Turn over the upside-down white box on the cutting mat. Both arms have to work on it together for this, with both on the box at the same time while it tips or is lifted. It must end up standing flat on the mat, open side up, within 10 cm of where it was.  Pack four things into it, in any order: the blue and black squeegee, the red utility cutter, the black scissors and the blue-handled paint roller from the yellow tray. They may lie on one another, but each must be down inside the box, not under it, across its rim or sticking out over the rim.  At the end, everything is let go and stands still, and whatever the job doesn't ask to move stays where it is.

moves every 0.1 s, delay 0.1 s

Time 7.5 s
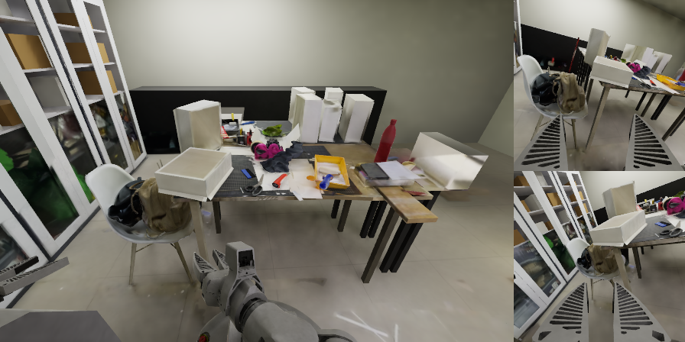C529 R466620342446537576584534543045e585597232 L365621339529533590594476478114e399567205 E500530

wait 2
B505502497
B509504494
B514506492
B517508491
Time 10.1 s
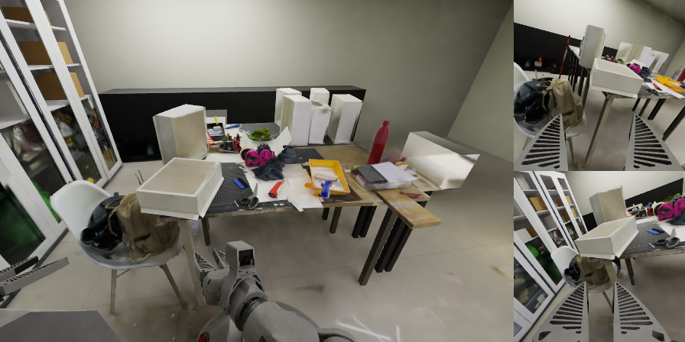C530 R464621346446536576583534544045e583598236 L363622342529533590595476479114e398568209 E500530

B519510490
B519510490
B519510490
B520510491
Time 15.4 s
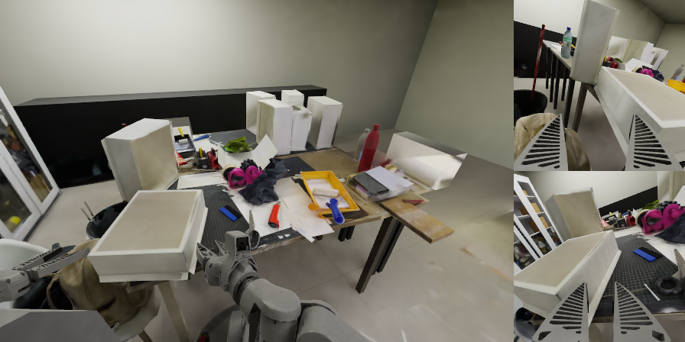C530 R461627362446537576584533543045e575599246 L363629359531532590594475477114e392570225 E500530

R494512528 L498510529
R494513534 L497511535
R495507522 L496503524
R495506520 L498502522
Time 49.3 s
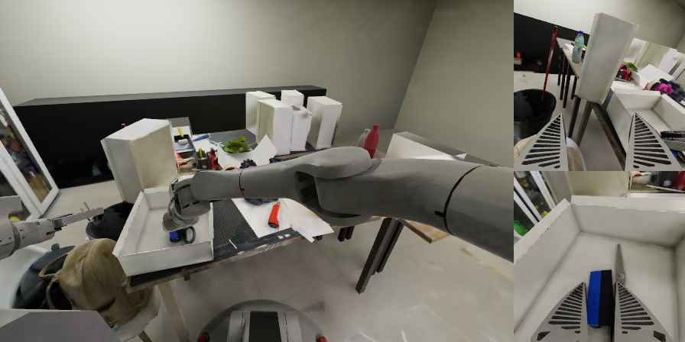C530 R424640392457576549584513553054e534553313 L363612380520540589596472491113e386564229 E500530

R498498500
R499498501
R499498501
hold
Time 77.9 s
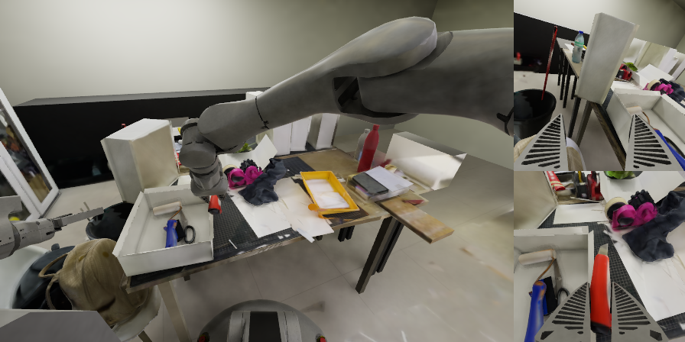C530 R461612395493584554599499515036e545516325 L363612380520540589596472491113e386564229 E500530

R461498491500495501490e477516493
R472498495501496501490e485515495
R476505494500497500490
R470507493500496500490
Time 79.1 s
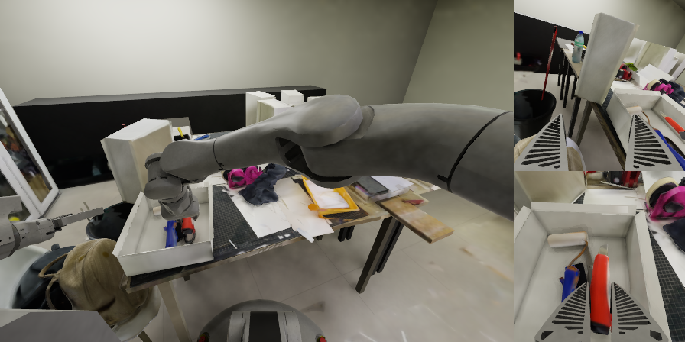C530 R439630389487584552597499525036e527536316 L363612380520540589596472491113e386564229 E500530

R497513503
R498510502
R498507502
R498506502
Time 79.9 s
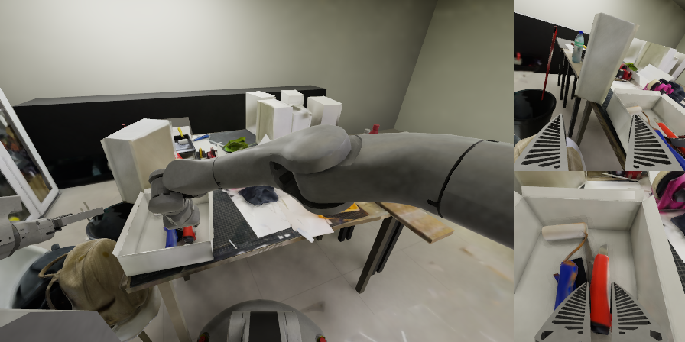C530 R438638389487584553597499526036e525544312 L363612380520540589596472491113e386564229 E500530

R499501502500500501518e501499501
R498498503501500501518
R498496504501500501517
R498496503501500501505
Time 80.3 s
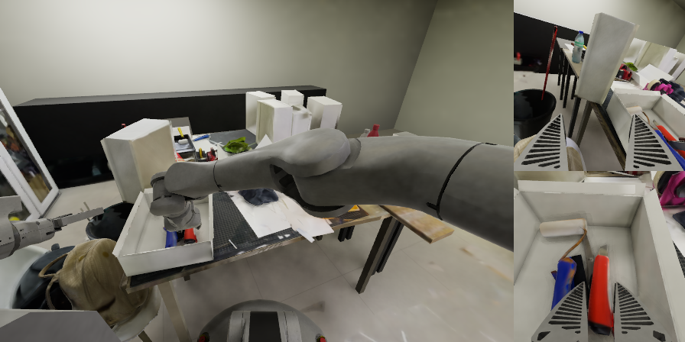C530 R439639389486584552597500526052e525545312 L363612380520540589596472491113e386564229 E500530

R498497504
R499497505
R500498503
R499498502
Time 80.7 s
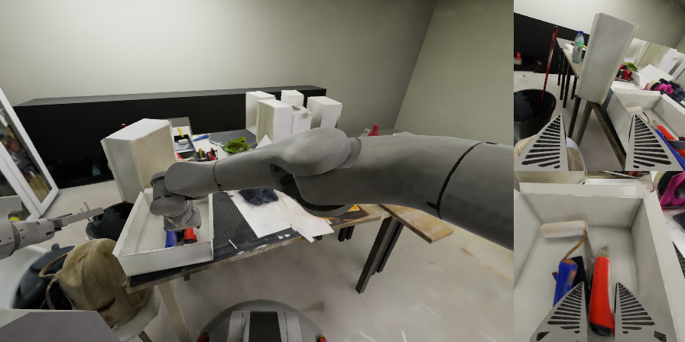C530 R438639389486584553597500526052e525545312 L363612380520540589596472491113e386564229 E500530

hold
hold
hold
hold
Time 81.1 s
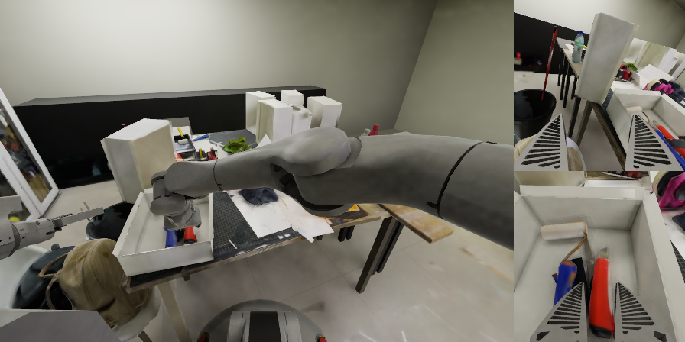C530 R438639390486584553597500526052e526543313 L363612380520540589596472491113e386564229 E500530

R500489499
R500478499
R501462502
R502452503
R505448503
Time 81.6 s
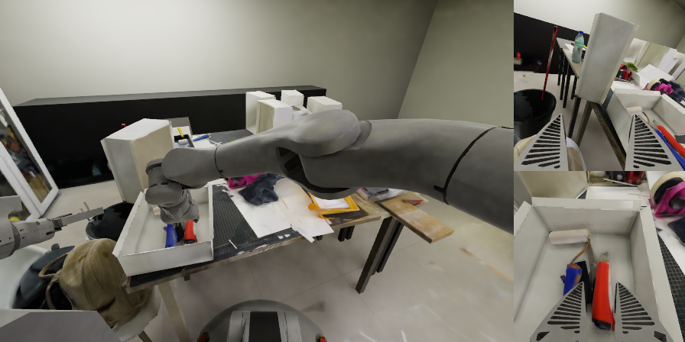C530 R438626389485584552597500526052e529536317 L363612380520540589596472491113e386564229 E500530

R509448502
R521454497
R531460494
R529472496e531461513
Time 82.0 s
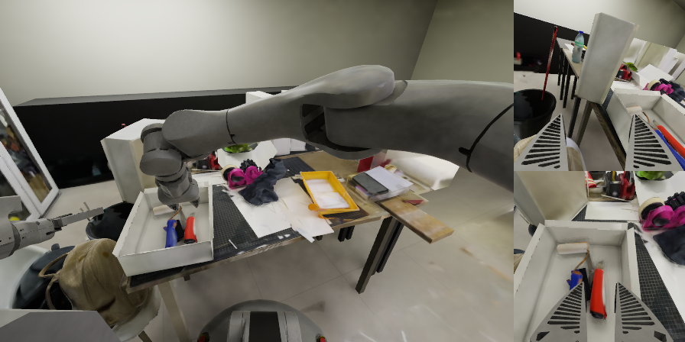C530 R444609385485584552596501527052e537524322 L363612380520540589596472491113e386564229 E500530

R522481500e520468506
R513486500
R510490499
R510494499
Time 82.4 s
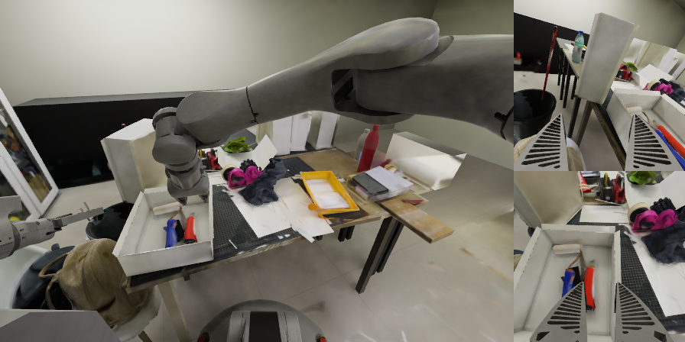C530 R450604384485584553596500526052e545514325 L363612380520540589596472491113e386564229 E500530

R509495499e504481499
R508495499e502478498
R503490501
R504493499
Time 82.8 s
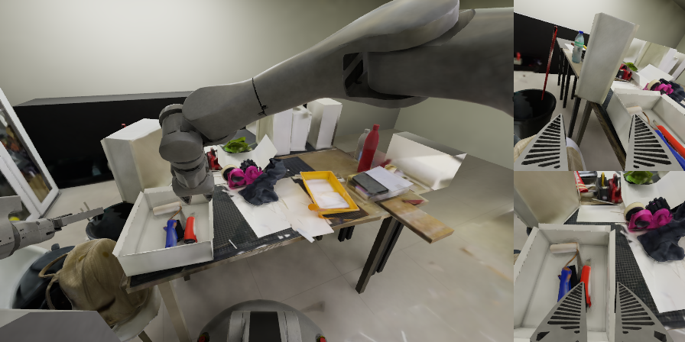C530 R453602383486584553597500526052e547509325 L363612380520540589596472491113e386564229 E500530

R506496499
R504497500
R502499501e499494499
Re498495499
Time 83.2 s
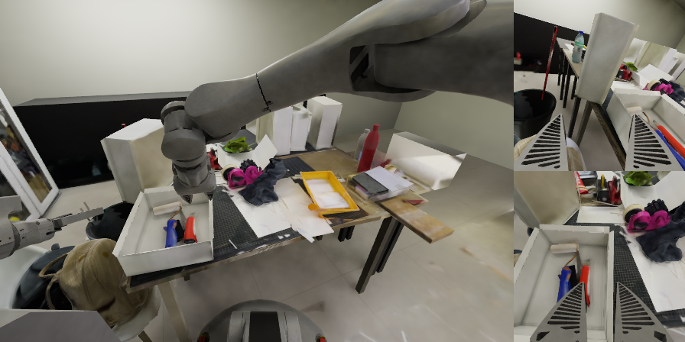C530 R455602383486584552597500526052e549507325 L363612380520540589596472491113e386564229 E500530

R499498500
hold
hold
hold
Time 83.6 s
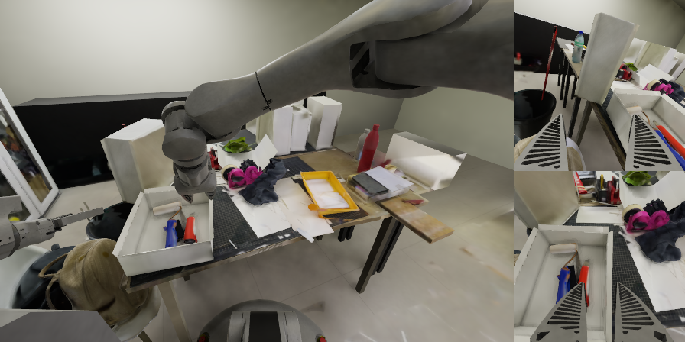C530 R455601383486584553597500526052e548506325 L363612380520540589596472491113e386564229 E500530

hold
hold
hold
hold
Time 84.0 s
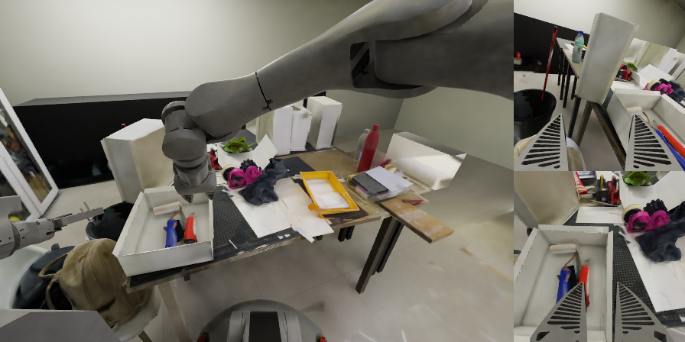C530 R455601383486584553597500526052e548506325 L363612380520540589596472491113e386564229 E500530

hold
hold
hold
hold
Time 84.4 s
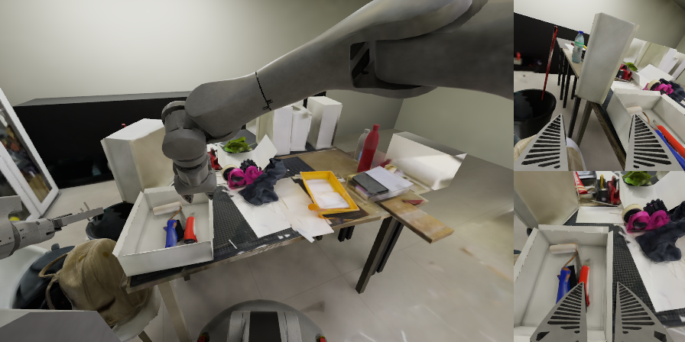C530 R455601383486584553597500526052e548506325 L363612380520540589596472491113e386564229 E500530

hold
hold
hold
hold
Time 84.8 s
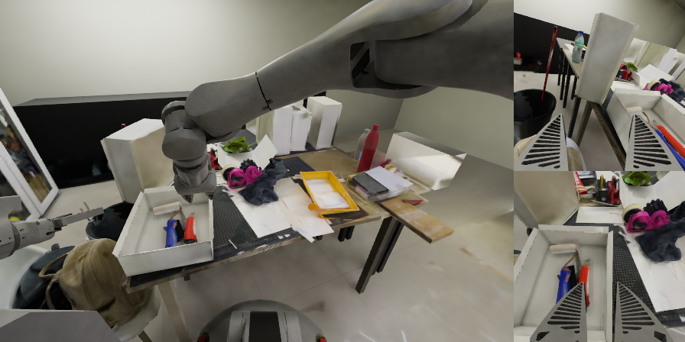C530 R455601383486584553597500526052e548506325 L363612380520540589596472491113e386564229 E500530

done
